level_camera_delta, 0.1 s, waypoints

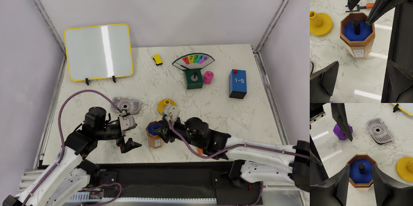R -11 774 335, -83 25 50, 51 1 86, 38. L -97 804 315, 88 41 22, 24 1 -97, 86. Camera 963, -3 87 50, 100 3 0

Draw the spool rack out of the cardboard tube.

R492509507501498502499 L500501499500499501501
